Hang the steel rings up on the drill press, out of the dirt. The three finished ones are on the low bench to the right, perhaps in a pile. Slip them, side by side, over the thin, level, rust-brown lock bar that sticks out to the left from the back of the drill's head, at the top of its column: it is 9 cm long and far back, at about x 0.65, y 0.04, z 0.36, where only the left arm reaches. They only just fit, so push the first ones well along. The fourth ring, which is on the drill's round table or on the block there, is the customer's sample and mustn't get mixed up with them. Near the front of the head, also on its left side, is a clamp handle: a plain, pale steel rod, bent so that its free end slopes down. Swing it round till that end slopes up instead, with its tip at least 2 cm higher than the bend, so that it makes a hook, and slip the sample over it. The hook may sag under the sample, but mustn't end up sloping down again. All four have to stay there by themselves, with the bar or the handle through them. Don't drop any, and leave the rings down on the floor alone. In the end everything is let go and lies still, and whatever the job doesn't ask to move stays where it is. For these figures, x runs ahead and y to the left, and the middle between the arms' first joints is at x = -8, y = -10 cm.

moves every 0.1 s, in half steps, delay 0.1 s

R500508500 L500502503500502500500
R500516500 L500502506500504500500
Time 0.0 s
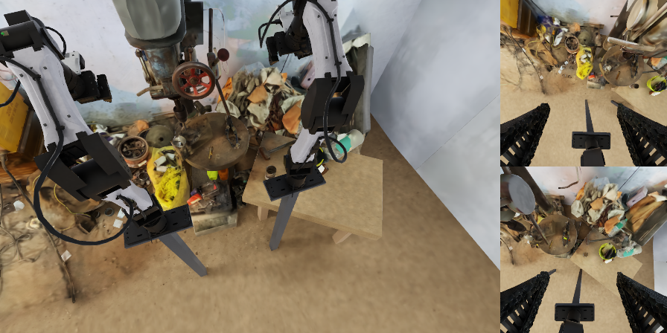C558 R529618425485589543595501531094 L393618376484589542594501534094

R501538501497502500500 L501506513500512500500
R501550501497502500500 L500510521501518499500
R501562504499502499500 L503514533501528499495
R503566506501502499500 L506516540503534497495
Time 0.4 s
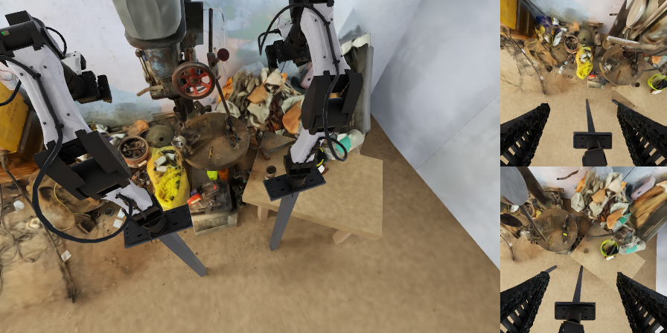C558 R529626424486592537595502531094 L393619378485590542595502530093

R502554509504504499500 L507514537503532497500
R501556513507504499500 L507514537506534497500
R501558516507504499500 L508514539509536498500
R501570513504504499500 L506514540509538498500
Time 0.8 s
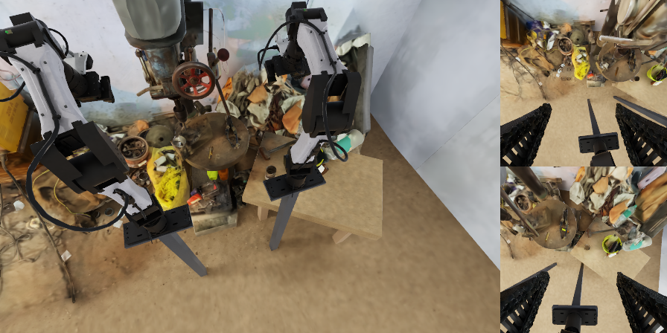C558 R529639424487593533595503530094 L393622382491590543599502517090

R499544514507504499500 L507510532507528496500
R499544514507504499500 L504510531507528496493
R499550517507504499500 L505510533510530496493
R501570513503504497500 L507512537510534496500
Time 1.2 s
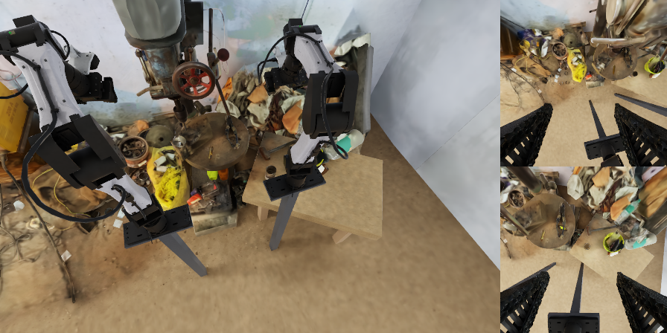C558 R530650424488594531596503529094 L394624386497590545600501504085

R499548511 L506510530509528498500
R499550514504504499500 L506510530510530496500
R499560517501504499500 L507510532510532496500
R501584513 L507514534512534495500
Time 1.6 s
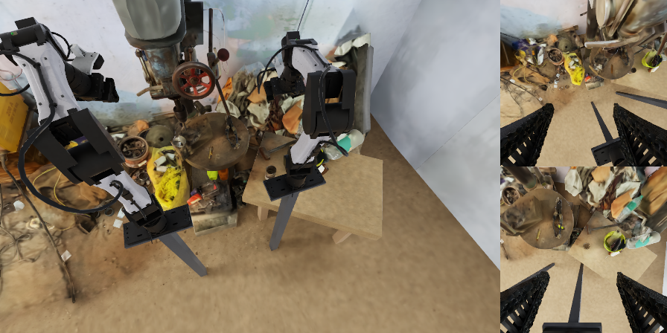C558 R530659425489594531596502528094 L394626390503588546600501492083

R501564510 L507512529510528496500
R499562514499504499500 L507510529512528495493
R500562518500504497500 L508510530513530496493
R502584514497504497500 L507514534513534496500
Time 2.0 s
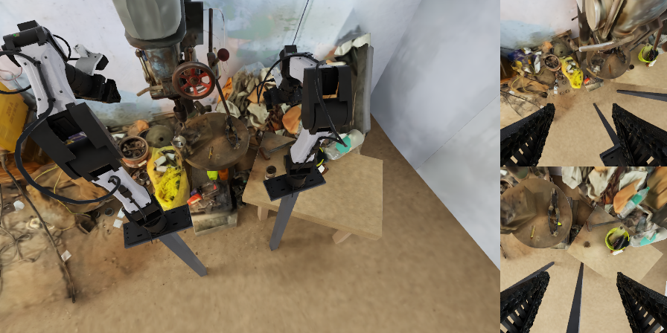C558 R530670425490595528596503527094 L394628394509587548598501480079

R501566507 L506510527512526495500
R499562511499504499500 L507510526512528495500
R499564517501504499500 L507510526514530495500
R499586511497504497500 L508514530514534495500
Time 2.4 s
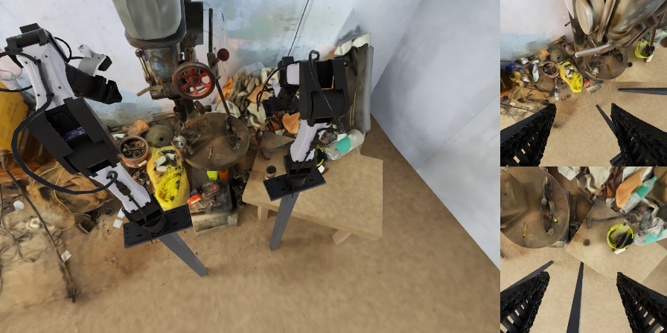C558 R531682426491596525597503525094 L394630398515586549595502468077

R501566504 L507510526513526494500
R501562510499504496500 L509510525514526495493
R501564516500504497500 L509510527517528495493
R501586510497504497500 L508514530517532495500
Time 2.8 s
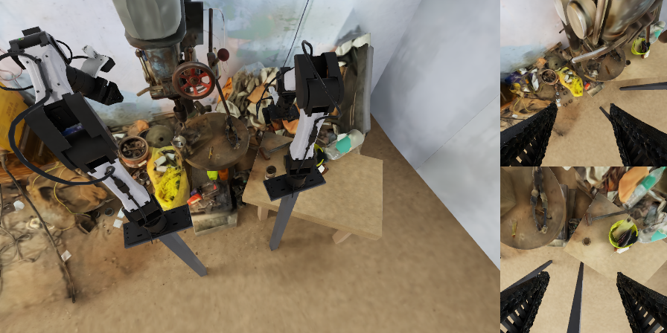C558 R531693426492597522597503524094 L394632401520584551590504457072

R501568501 L507512523513526494500
R501564504497504497500 L507512523516528494500
R501566513 L507508523517528495500
R500586508497504497500 L509512527520532495500
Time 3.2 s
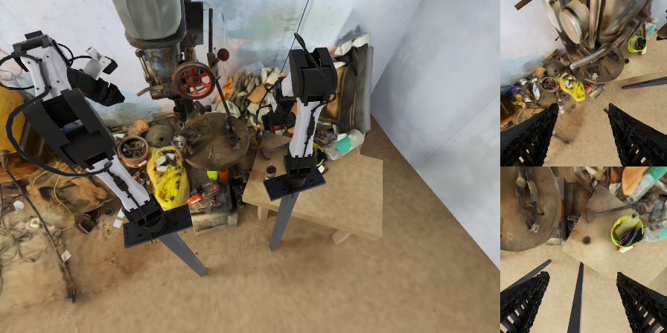C558 R531704427493598519597503523094 L394635404526581553585507448071

R501566501 L509512522516526494500
R501564504497504497500 L509512522517526492493
R500568508497504497500 L507510520519528494493
R501588504494504497500 L509512525522530494500
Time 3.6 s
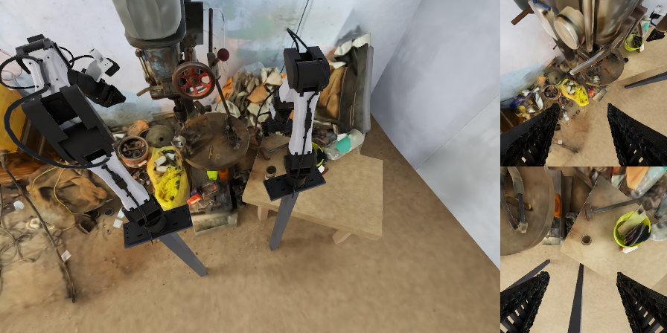C558 R532716427494598516598503522094 L394637408531578554578511439066

R500562506 L509510519516524494500
R499556520502504496500 L510510518517524492500
R498558531503504497500 L509510519520526493500
R500582527 L509512522523528493500
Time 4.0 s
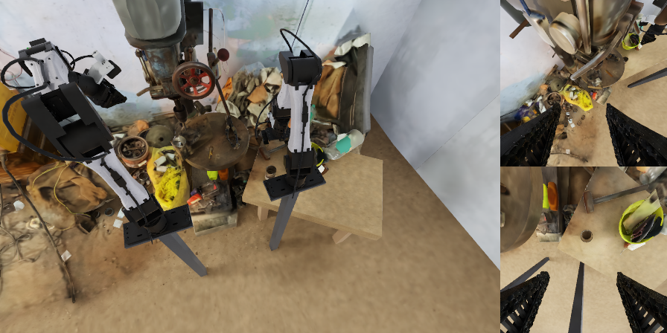C558 R532727425495599511598503521094 L394639411536575556571516432064

R501562516 L509512516517522492500
R501560513497504497500 L509510516520524493492
R500564518 L509508516522526494492
R502584520496504496500 L507512520523528493500
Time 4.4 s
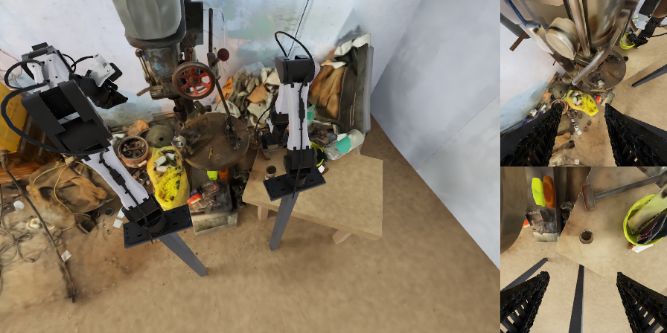C558 R532738426495599509598503520094 L394641413541571557564522426059

R503564506496504496500 L508510515519522491500
R503564503494504497500 L508508515520522493500
R503568506496504496500 L508504515524522494500
R502590509493504495500 L506508516527526494500
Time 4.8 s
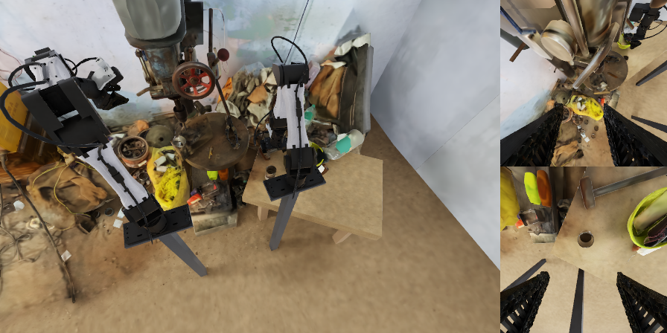C558 R532749428496600507598502519094 L393643416546567558556529422057

R504568499493504495500 L507508510522520491500
R504566496492504497500 L507510510522520491493
R503566497493504495500 L508508512522520491493
R504576499492504497500 L508508512525522491500
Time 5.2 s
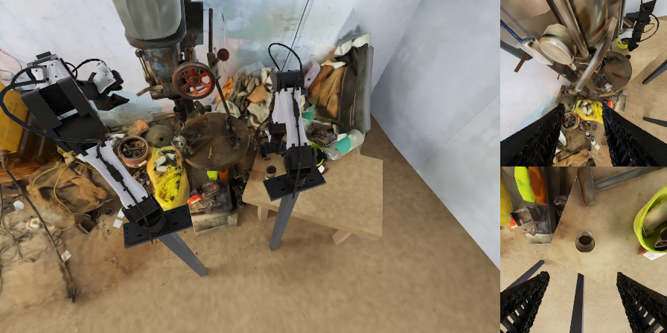C558 R532760429497600505598502518094 L393645418550563560548537421052

R506564489490504495500 L508508509520518490500
R506552486490504495500 L507504507519516491500
R506544489492504497500 L507502505518514490500
R505542488492504497500 L508502503515512489500
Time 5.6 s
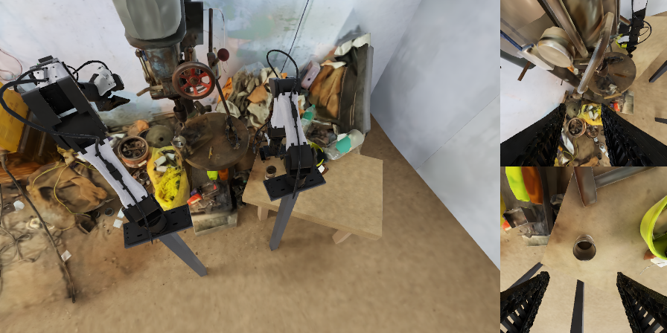C558 R532770431497600504599502517094 L393647420554559560542544420050

R505538482490504495500 L507504502512510489500
R507534478490504495500 L508502500511510488500
R507530478490504495500 L507504499508508488500
R507530478489504497500 L507504499508508488500
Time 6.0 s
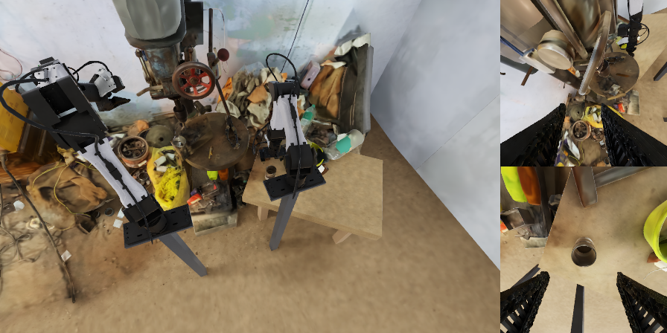C558 R532774432498600504599502516094 L393648421556556561538548421050

R507530478489502497500 L506502500508508488500
R505530476489502497500 L506500500508508488500
R506524471488502495500 L504498499508506488500
R506518468488502495500 L504494499508504488500
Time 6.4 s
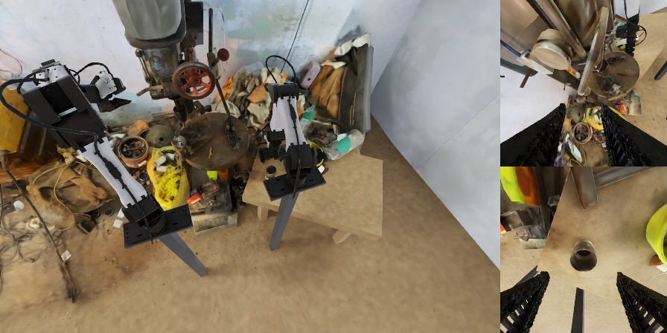C558 R532777433498600505599501516094 L393649421557555560536549421050

R507512469488502495500 L506492497505504488500
R506512471489502497500 L506492497505502488500
R506512471489502497500 L506492497505502488500
R506512471489502497500 L504494499503502489500
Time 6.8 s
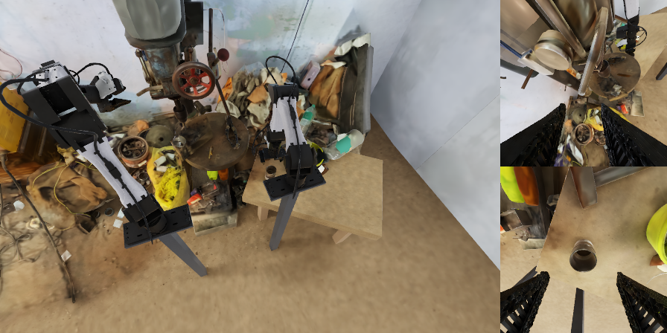C558 R532777433498600504599501516094 L393649422558553561536551422050

R506510471489502497500 L506498497500502492500
R503506476490502498500 L504500499
R502502485493502498500 L503498497
R500500494 L503498497
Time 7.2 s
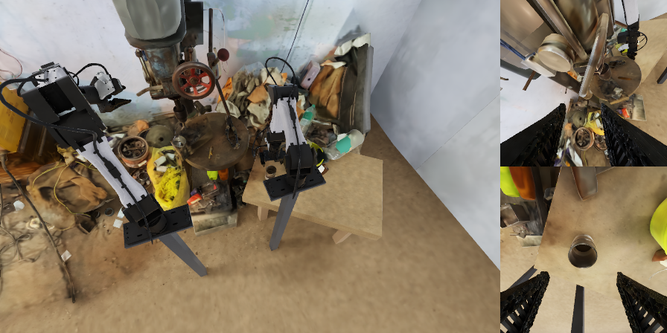C558 R533779430499600500599501515094 L393648422561550562537551422050

R499500499 L503498497
L502498496
hold
hold
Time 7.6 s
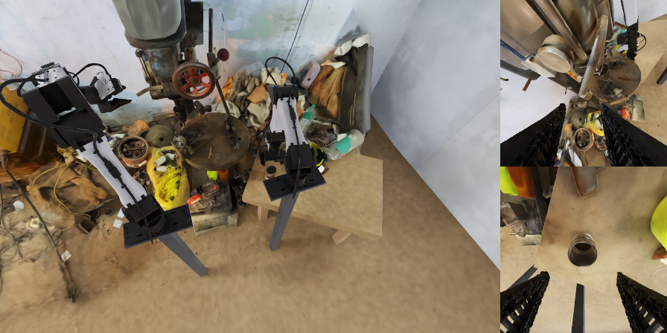C558 R533779429500600499599500514094 L394648421561550561537550422050

hold
hold
L499498501
L497498503
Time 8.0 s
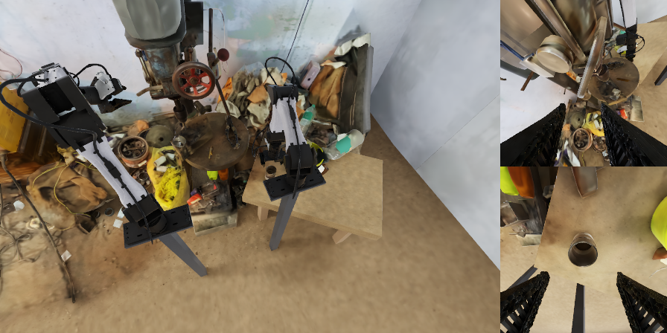C558 R533779429500600499599500514094 L394648421562550561538549421050

hold
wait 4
R501502499 L501504501
L504506504
R500504500 L509510510503502503500
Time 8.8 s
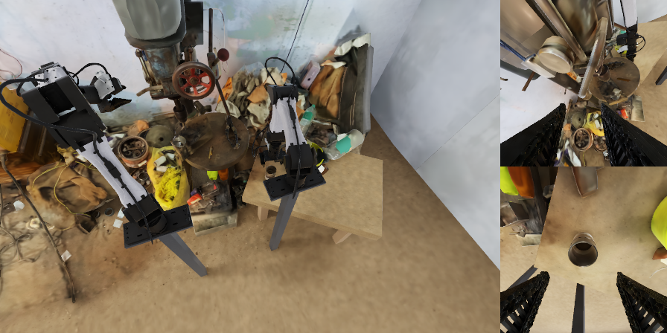C558 R533779429500600499599500514094 L394648421561550561537550422050

R500506503 L513516515
R501508504 L521524524505504506500
R498510507 L530534527505504506500
R498512510 L539540532505504506500
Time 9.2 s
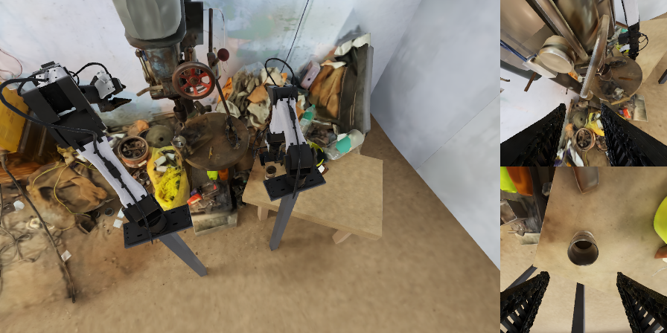C558 R533780428500600498599500514094 L394648423561550562536552423050

R499512511 L539542535504504507500
R499512511 L534538537505504509500
R499510511 L532534538507502510500
R498510513 L531540531504500507500
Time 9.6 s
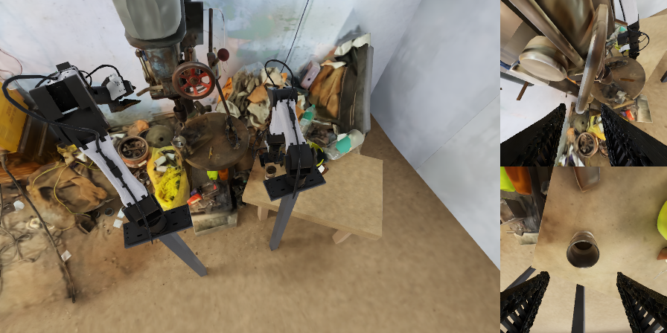C558 R533782428500600498599500514094 L400653427562550561532555423050

R498510513 L530548524
R498512513 L525532510501494499500
R498512510 L520518495500490494500
R499510511 L521514484495482486500
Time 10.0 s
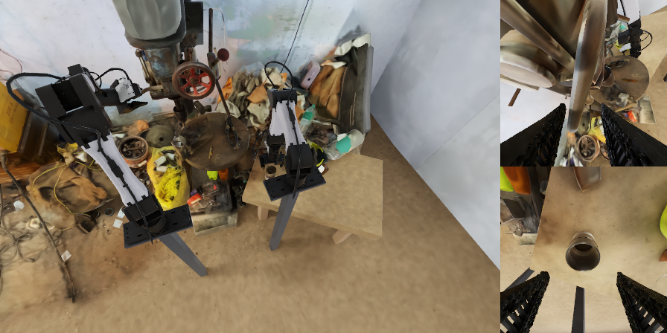C558 R533784428500600498599500515094 L404658428562550560532554422050

R499510511 L522502480491478478500
R498508513 L524492476489472470500
R498508513 L524488476486470464500
R498508513 L524484473482472459500
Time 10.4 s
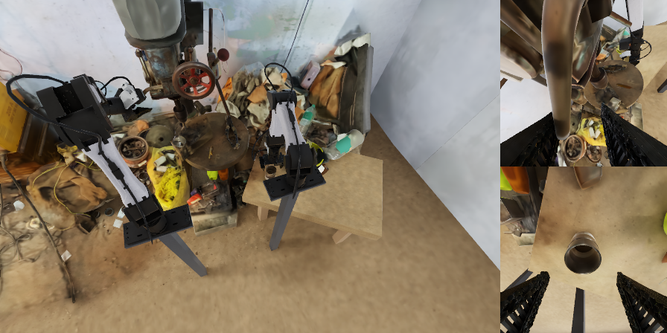C558 R533786428500600498599500515094 L406663425561548564546544423050

R498510513503498500500 L527480473481474455500
R498510513 L524476470478476452500
R498508510 L524472464479478449500
R500508508 L522468461476482449500
